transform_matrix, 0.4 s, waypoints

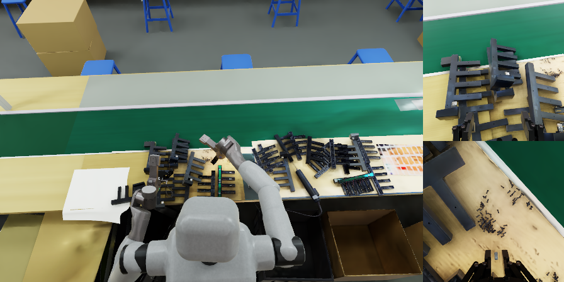R 586 -38 20, 21 21 -95, 72 -70 0, 15. L 466 231 176, 80 -12 -59, -15 -99 -1, 70. Camera -136 -14 1333, 55 -1 -83, -4 -100 -2
right matrix: 0.667 0.716 0.207 0.586 0.683 -0.699 0.213 -0.038 0.298 -0.001 -0.955 0.020; gripper: 0.015
left matrix: 0.580 -0.153 0.800 0.466 -0.097 -0.988 -0.119 0.231 0.809 -0.009 -0.588 0.176; gripper: 0.070

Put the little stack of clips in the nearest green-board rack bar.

right matrix: 0.666 0.717 0.206 0.584 0.686 -0.697 0.211 -0.038 0.295 0.001 -0.956 0.008; gripper: 0.008
